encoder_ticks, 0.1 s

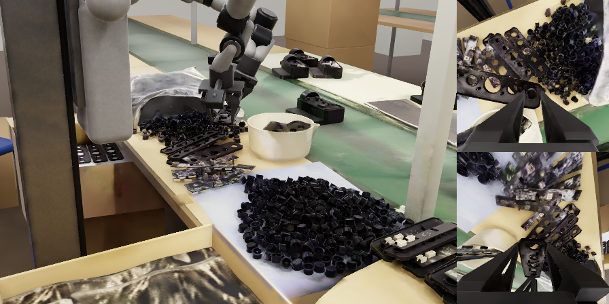R joints -86 20 -110 -105 -74 -33 -25, 274 3 120, 9 12 -99, -82 57 -1, 48. L joints -59 21 -71 -57 -29 -84 -76, 360 130 124, -38 15 -91, 37 93 0, 29. Camera -252 -1097 493, 42 84 -35, 90 -44 2
1070,2273,797,856,1209,1675,1767,48,1375,2285,1245,1401,1717,1095,1183,29

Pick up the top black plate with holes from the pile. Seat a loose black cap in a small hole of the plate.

1070,2273,797,856,1209,1675,1767,30,1374,2288,1244,1394,1719,1096,1184,35
